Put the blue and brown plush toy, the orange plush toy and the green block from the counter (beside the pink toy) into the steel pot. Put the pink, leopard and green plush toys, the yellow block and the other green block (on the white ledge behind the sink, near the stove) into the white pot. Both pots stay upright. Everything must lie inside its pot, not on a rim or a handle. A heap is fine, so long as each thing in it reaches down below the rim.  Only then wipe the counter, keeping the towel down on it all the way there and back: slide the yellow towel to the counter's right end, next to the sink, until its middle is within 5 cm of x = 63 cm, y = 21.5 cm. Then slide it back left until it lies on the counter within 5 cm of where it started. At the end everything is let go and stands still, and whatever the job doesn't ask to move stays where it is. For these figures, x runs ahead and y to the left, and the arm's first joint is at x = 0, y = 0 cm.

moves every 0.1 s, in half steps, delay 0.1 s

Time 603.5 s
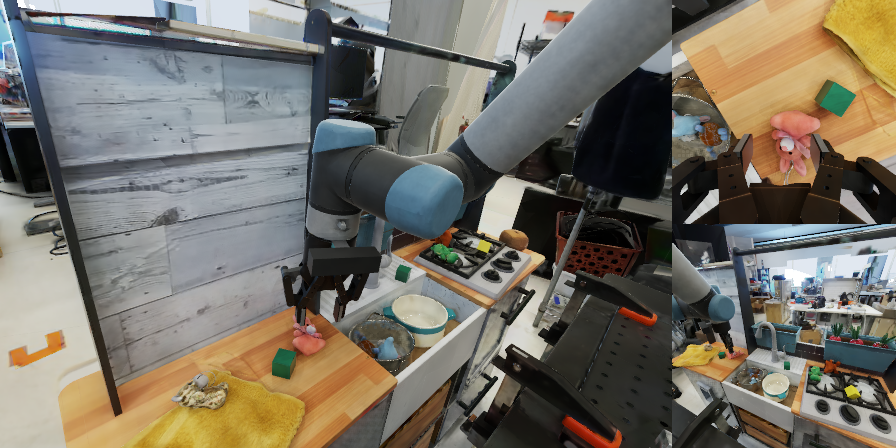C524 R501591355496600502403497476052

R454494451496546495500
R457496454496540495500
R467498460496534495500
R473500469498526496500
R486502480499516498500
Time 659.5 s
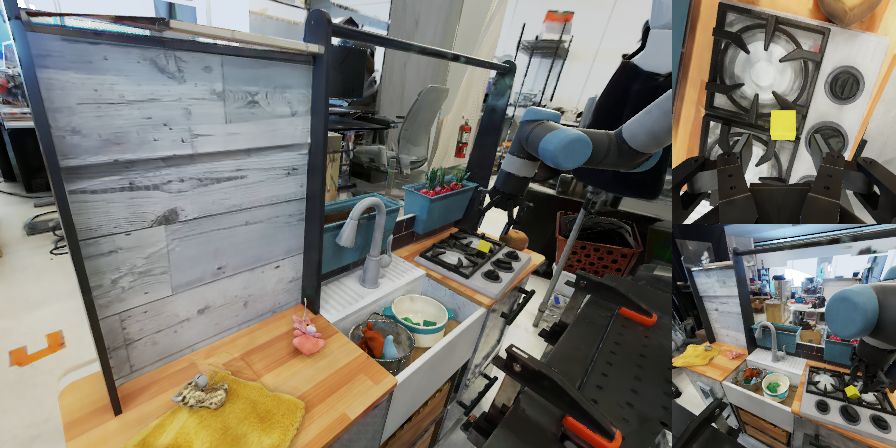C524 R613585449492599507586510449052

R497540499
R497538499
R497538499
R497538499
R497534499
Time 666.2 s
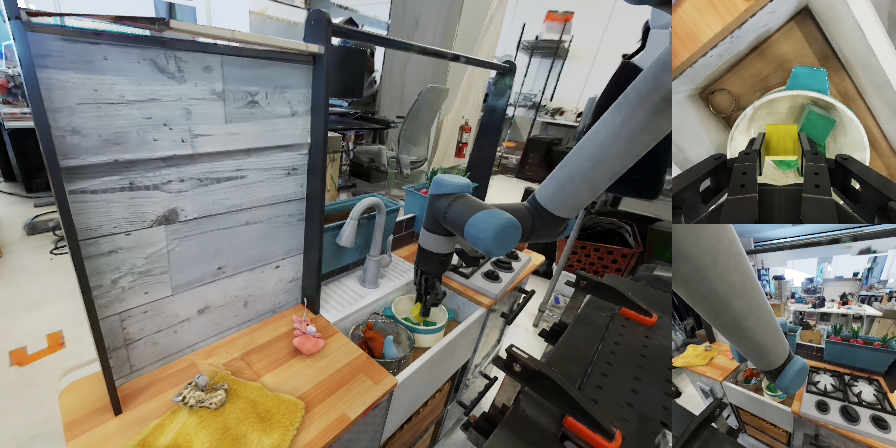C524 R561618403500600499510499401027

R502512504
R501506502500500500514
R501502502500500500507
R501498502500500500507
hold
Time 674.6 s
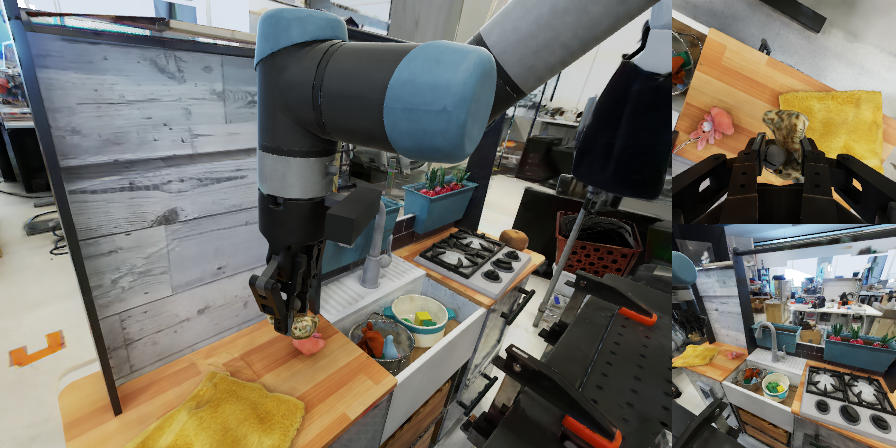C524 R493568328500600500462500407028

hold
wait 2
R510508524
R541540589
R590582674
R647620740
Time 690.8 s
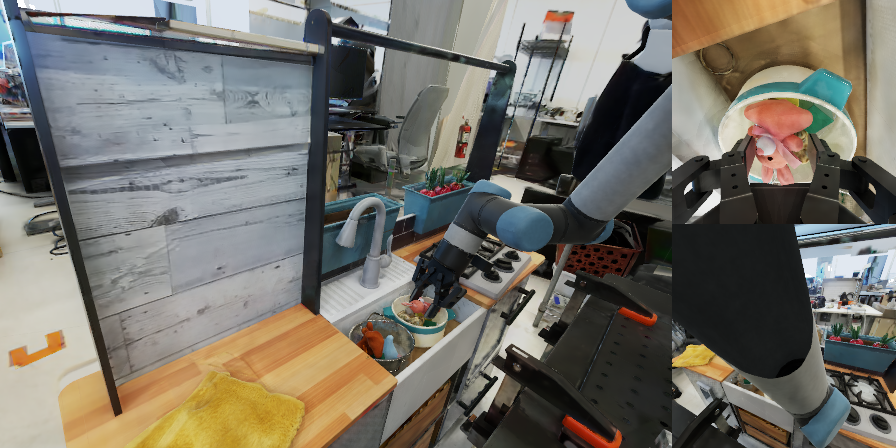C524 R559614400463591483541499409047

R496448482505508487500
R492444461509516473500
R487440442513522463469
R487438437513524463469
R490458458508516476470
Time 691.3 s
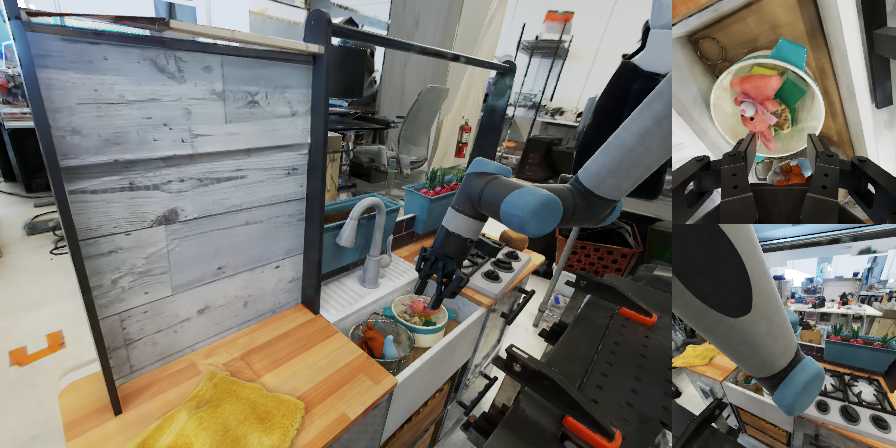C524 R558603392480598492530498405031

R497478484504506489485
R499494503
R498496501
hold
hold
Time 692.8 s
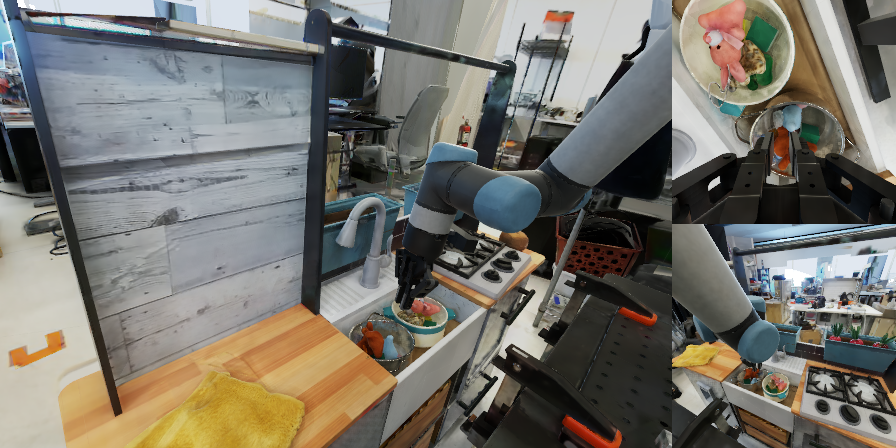C524 R534599378489599494525497403016

R297494332500508487500
R303492312505506487500
R321492300505508488500
R346492304506506490500
R378494319505506493500
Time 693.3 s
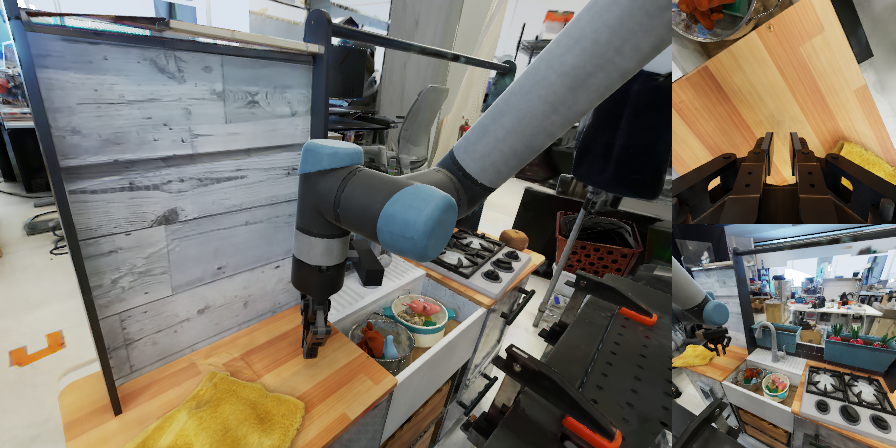C524 R492596337498600497519498402016

R411496355505504496500
R449500405
R480504459
R496506488
R502506499
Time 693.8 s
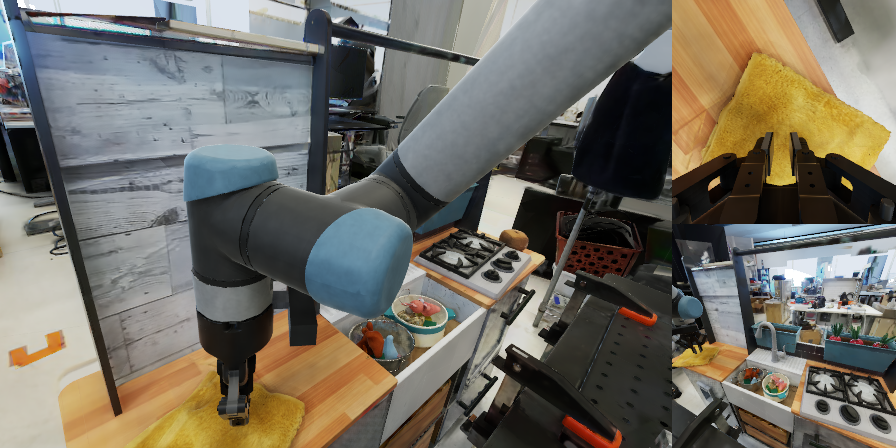C524 R480594317500600500517500401016

R502506499
R502506499
R502506499
R500504500
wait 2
R500510500
R500518500
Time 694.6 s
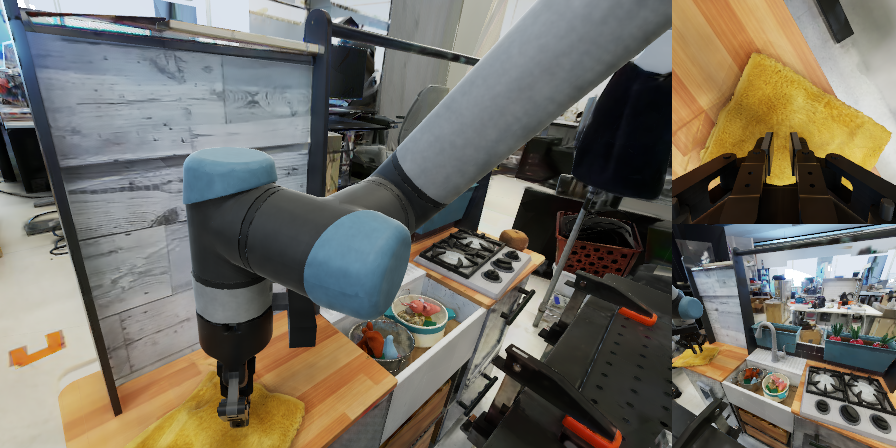C524 R480595317500600499517499401016

R500524500
R500522500
R498522501
R498522501
R498518501
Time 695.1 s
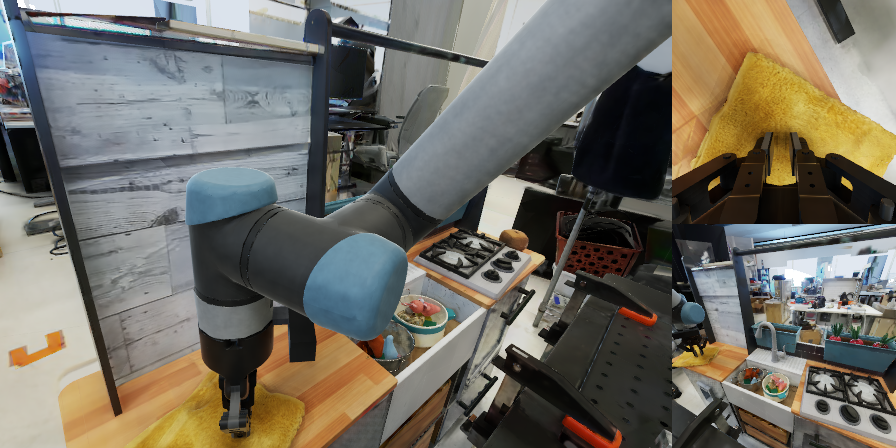C524 R480601317500600499517499401016

R498516501
R498512501
R498512501
R504508503
R508506507
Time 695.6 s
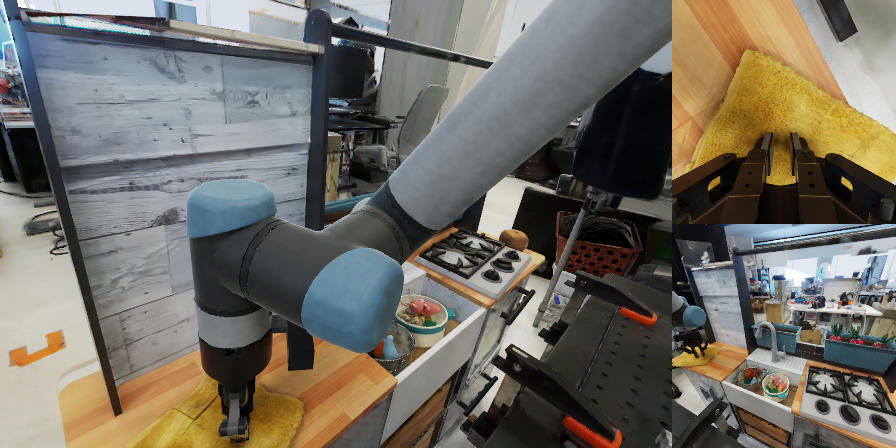C524 R479603317500600500517500401016

R516506514
R521506521
R524506526
R526506525
R526506525
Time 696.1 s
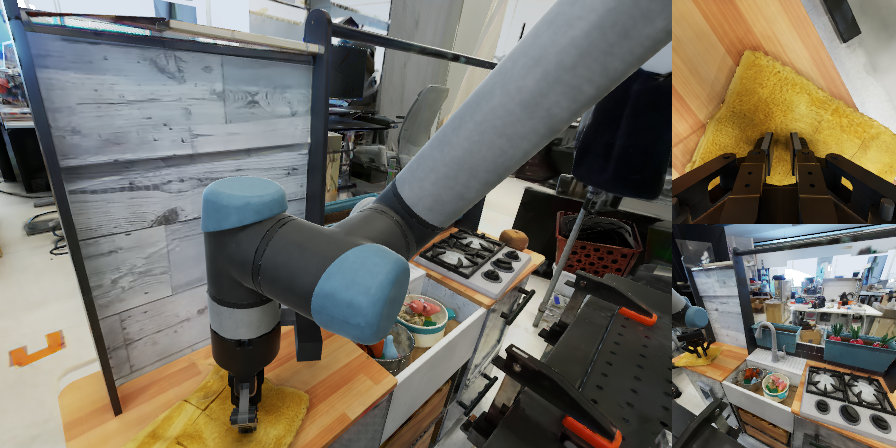C524 R481603321499600500517500401016

R528506524
R528506524
R528506524
R528506524
R527506527
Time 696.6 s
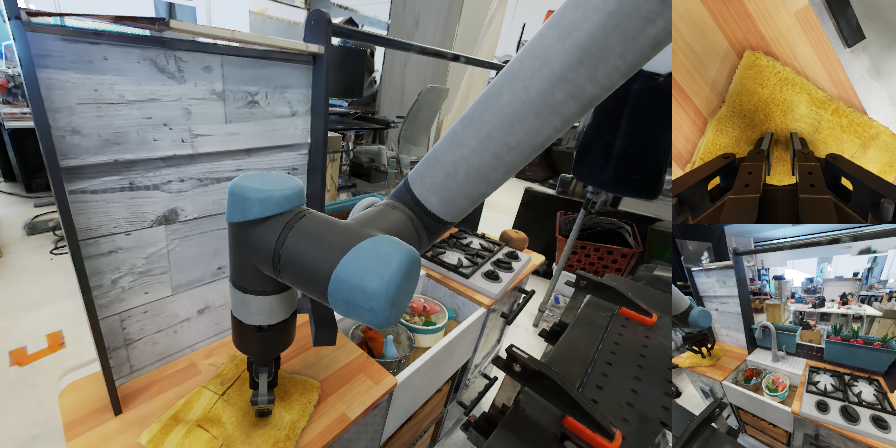C524 R486603327499600500517500401016

R528506526
R528506524
R528506524
R528506524
R528506524
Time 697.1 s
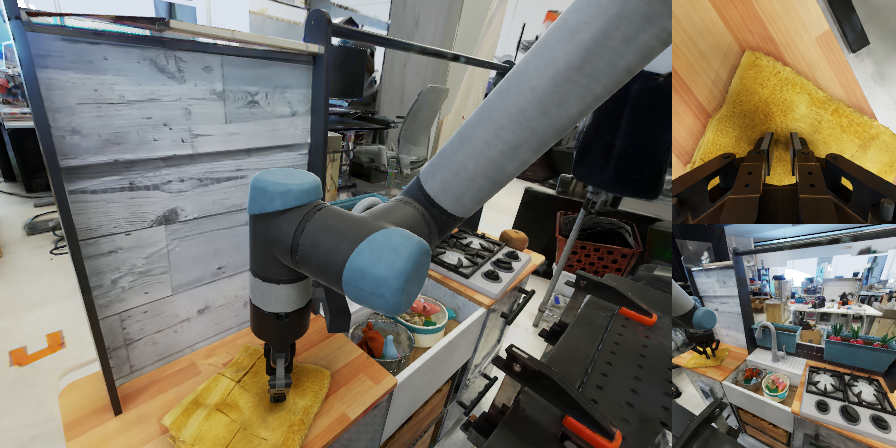C524 R490603332499600500517500401016

R528506524
R528506524
R528506524
R528506524
R528506524
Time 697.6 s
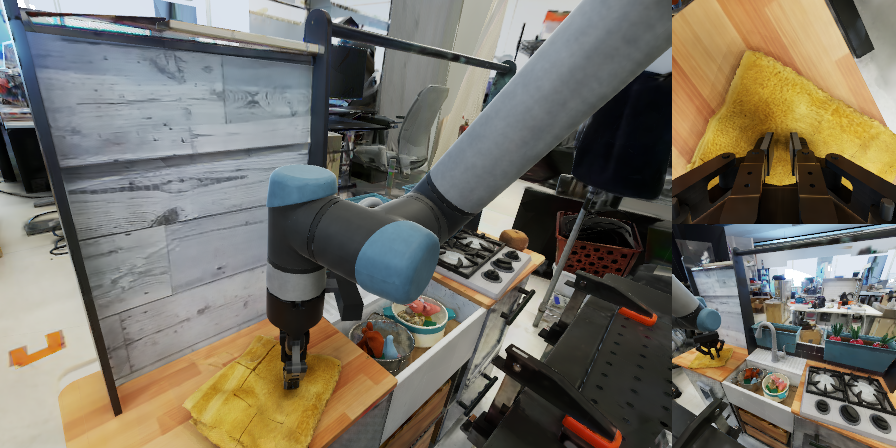C524 R494603338499600500517500401016

R528506524
R526506521
R521506516
R520506513
R520506513
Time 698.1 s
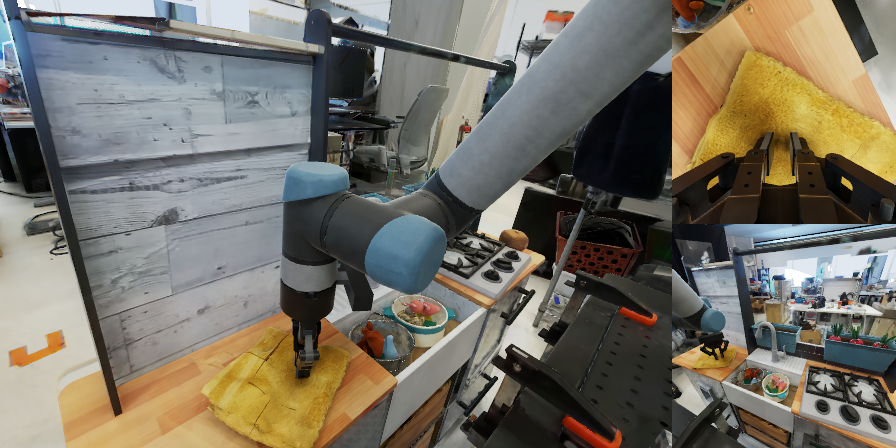C524 R497603342499600500517500401016

R520504514
R516504510
R516504510
R515506508
R517506512
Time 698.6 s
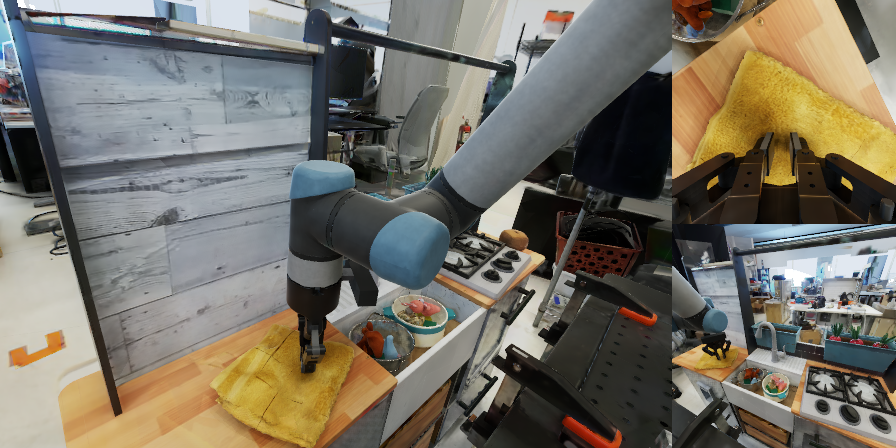C524 R499603345499600500517500401016

R516504510
R515504508
R514504506
R512504507
R512504507
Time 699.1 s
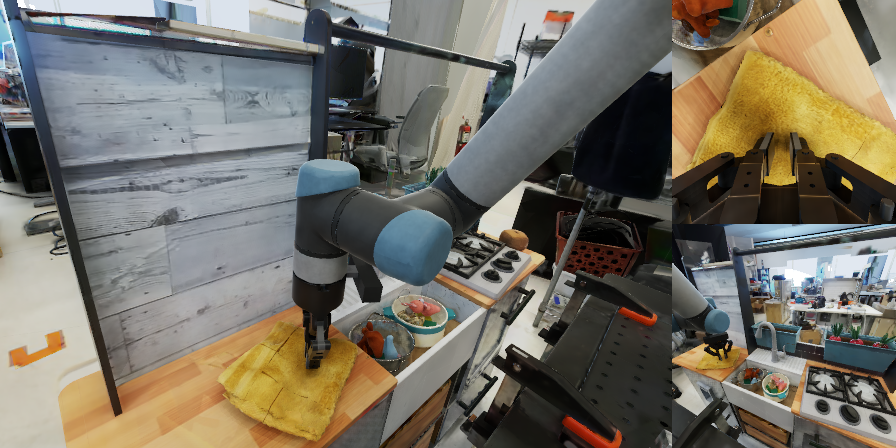C524 R500603347499600500517500401016

R512504505
R512504505
R512504505
R512504505
R511504504
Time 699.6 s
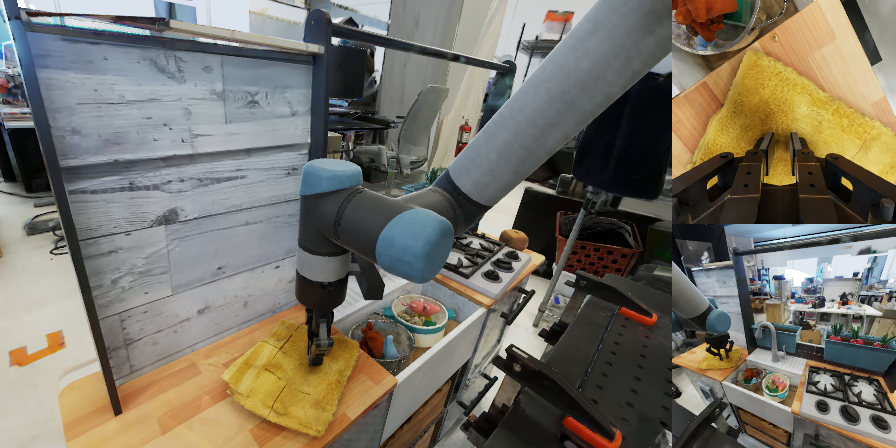C524 R501603348499600500517500401016

R511504504
R511504504
R511504504
R511504504
R511504504
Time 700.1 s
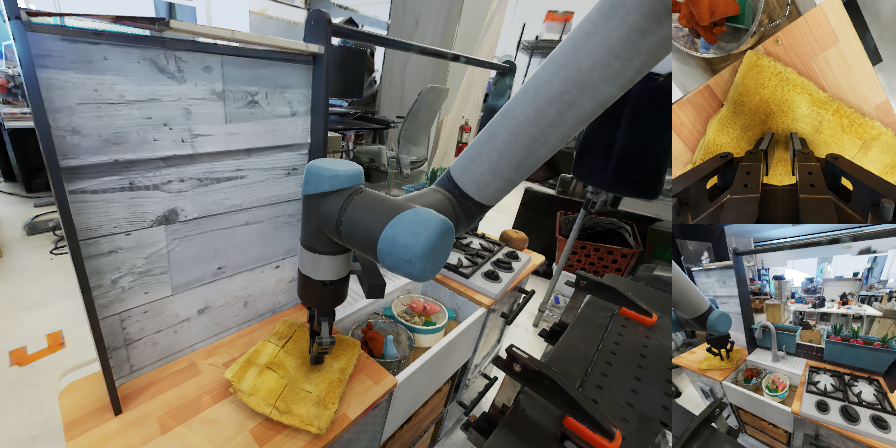C524 R502603349499600500517500401016

R512504505
R512504505
R511504504
R510504502
R509504500
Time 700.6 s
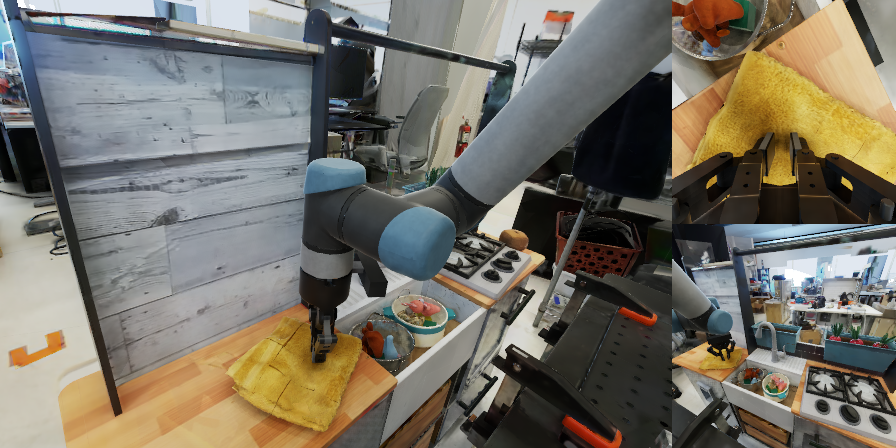C524 R502603350499600500517500401016

R509504500
R509504500
R509504500
R509504500
R509504500
R509504500
R505502496501502497500
R502500490
R495500480
R489500474
R485502469
R485502469
R485502469
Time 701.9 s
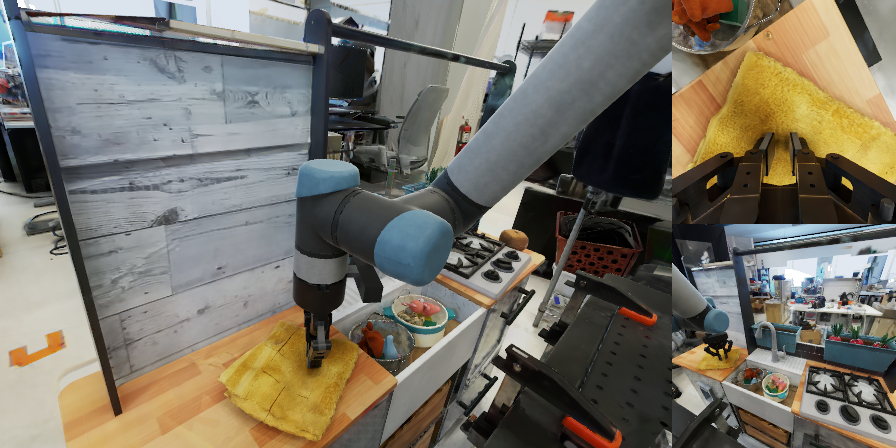C524 R500603345500600501516501401016

R484502468
R482502469
R482502469
R483502470
R483502470
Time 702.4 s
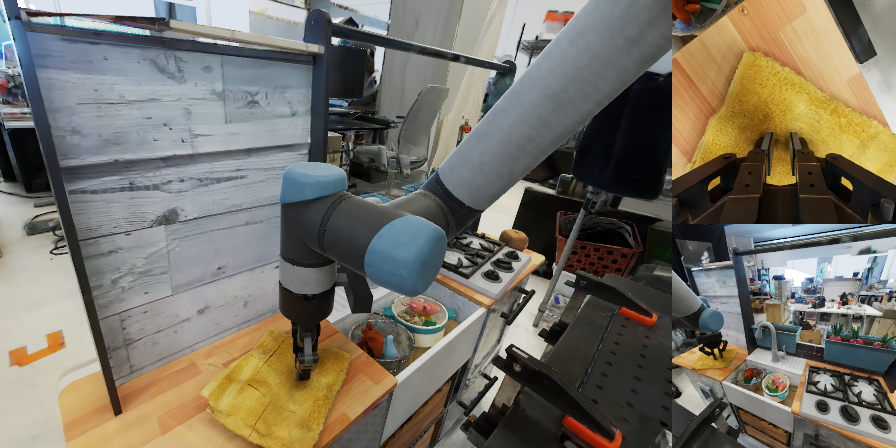C524 R496603339500600501516501401016

R483504470
R483504470
R483504470
R482504469
R482504469
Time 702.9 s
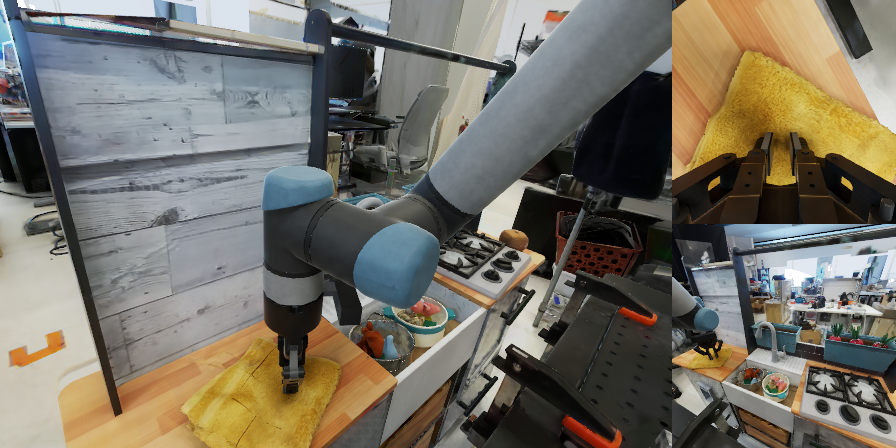C524 R492603334500600501516501401016

R482504469
R483504470
R483504470
R483504470
R485504469
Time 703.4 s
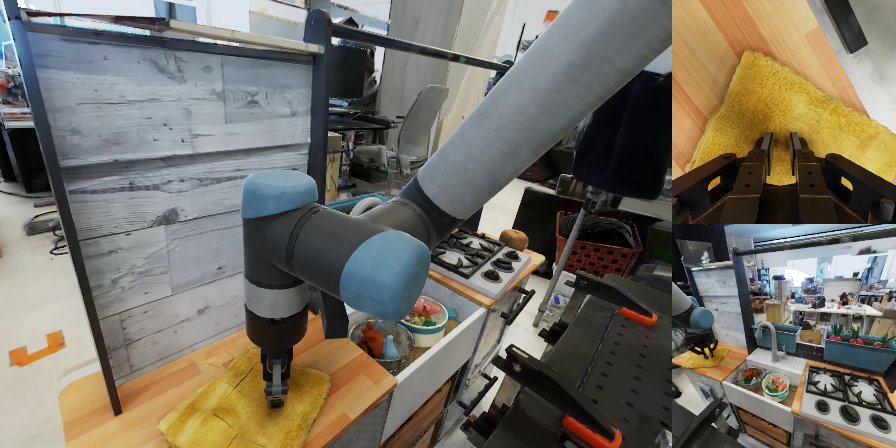C524 R488603328500600501516501401016

R485504469
R485504469
R482504469
R482504469
R483504470
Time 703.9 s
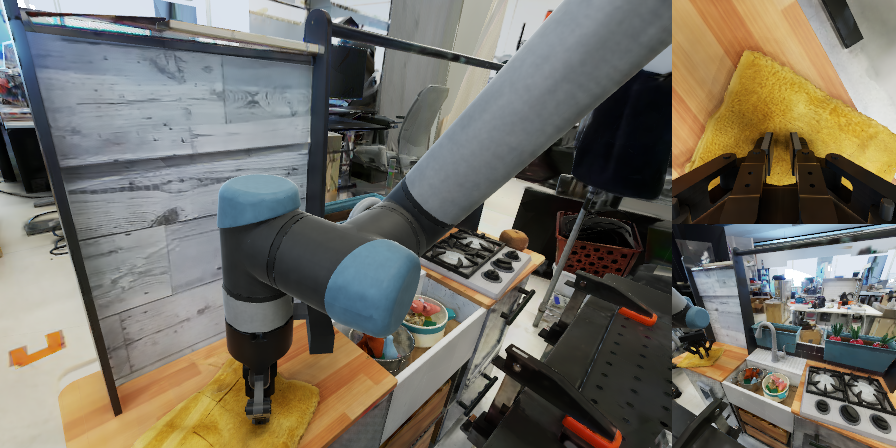C524 R484603322500600501516501401016

R483504470
R488504475
R489504478
R496492487
R498480492
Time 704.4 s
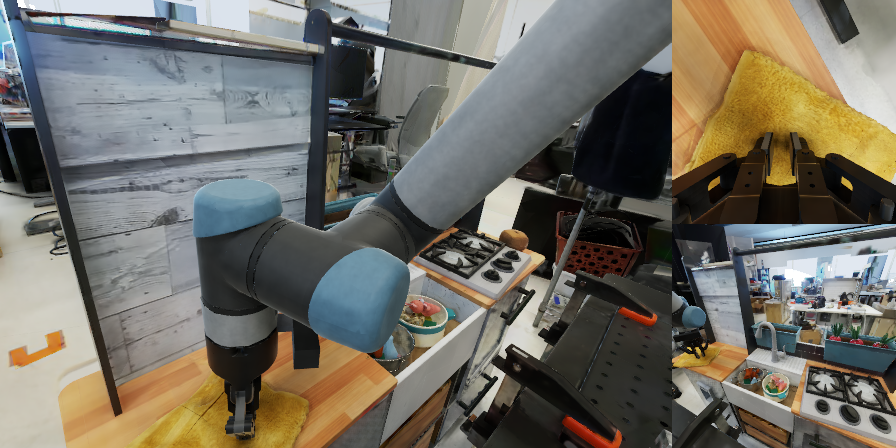C524 R481602317500600501516501401016

R504446494499500498529
R504418494499500498529
R508388485499500498540
R513378480500498500540
R516386474501498502540
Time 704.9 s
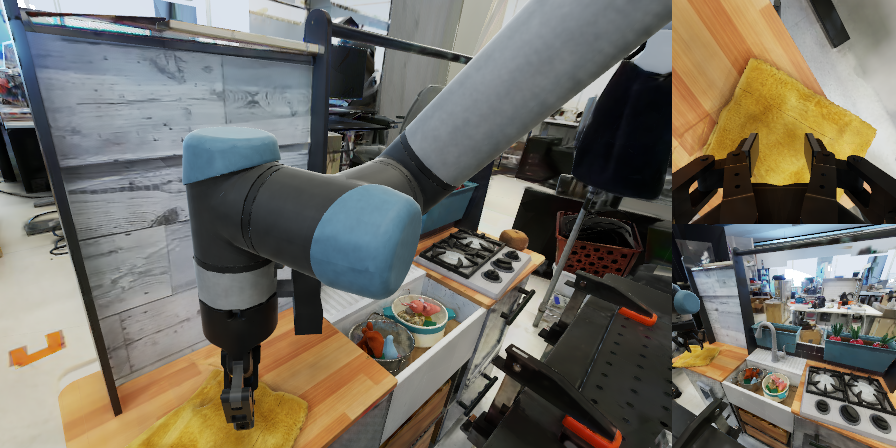C524 R482585315502600500516499401053

R519400475501500502532
R512442483500500500520
R505472491500500500508
R499496498
R499496498
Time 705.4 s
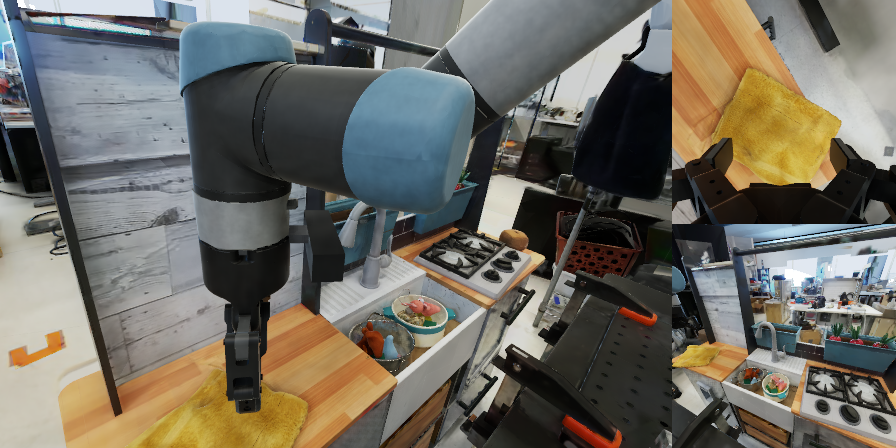C524 R485573312502600500516500401085

R500496500
R500496500
hold
hold
hold
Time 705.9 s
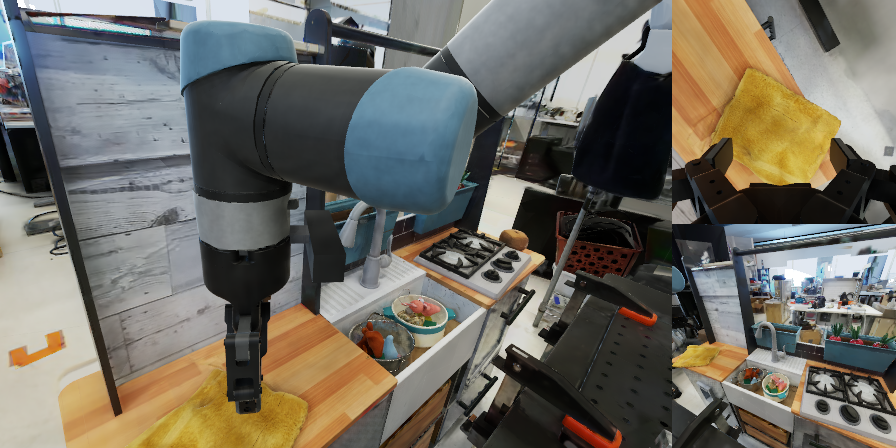C524 R485573312502600500517500401085

hold
hold
hold
hold
hold
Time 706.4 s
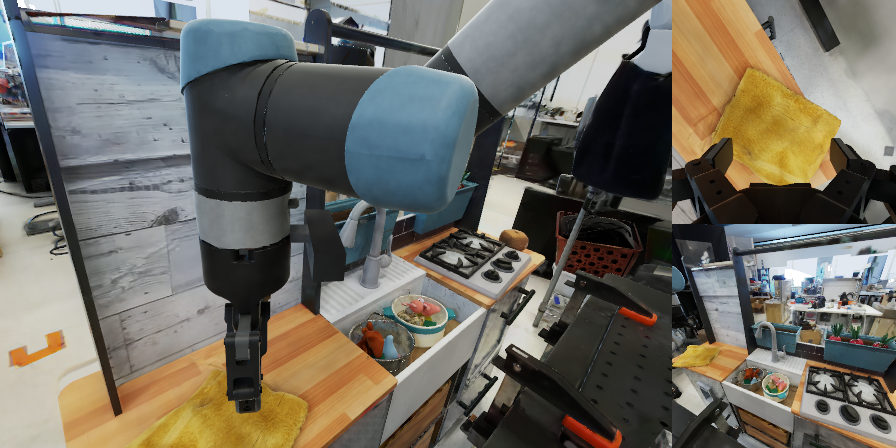C524 R485573312501600500517500401085

hold
hold
hold
hold
hold
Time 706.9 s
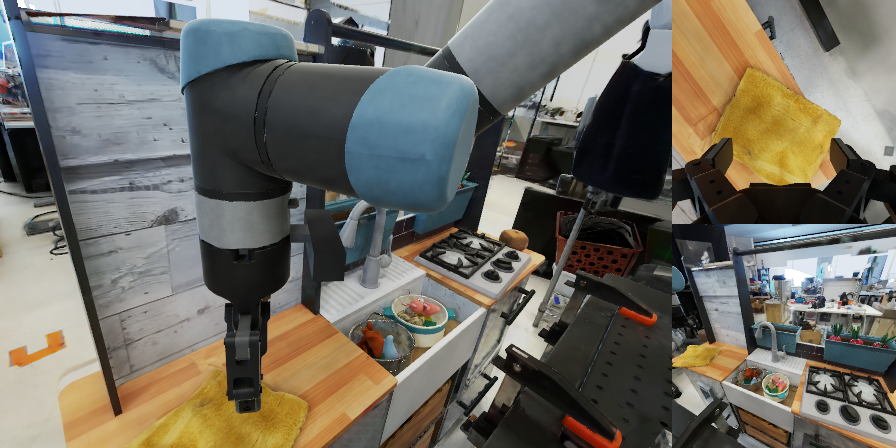C524 R485573312501600500517500401085

done
